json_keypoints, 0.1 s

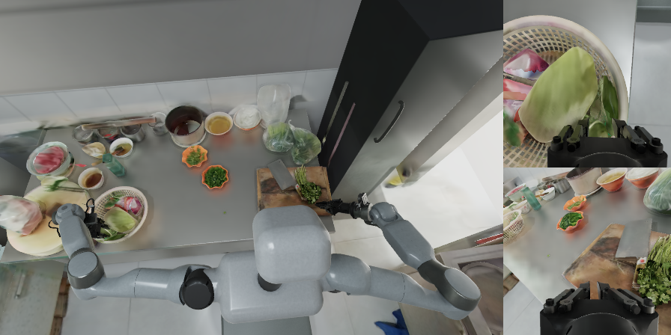R 350 -292 210, 42 71 -57, 62 -68 -39, 14. L 326 755 144, 5 -5 -100, -100 -7 -5, 36. Camera -88 39 1430, 48 -2 -87, -9 -100 -2
{"right": {"points": [299.7, -376.6, 278.0, 339.3, -280.1, 216.4, 360.2, -303.0, 203.2]}, "left": {"points": [320.3, 761.4, 263.3, 298.3, 753.6, 142.3, 354.2, 757.3, 144.9]}}

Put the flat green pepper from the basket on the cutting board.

{"right": {"points": [299.5, -376.4, 278.0, 339.1, -279.7, 216.5, 360.3, -303.0, 203.2]}, "left": {"points": [317.0, 761.6, 259.3, 295.6, 753.6, 138.3, 351.2, 757.3, 141.1]}}
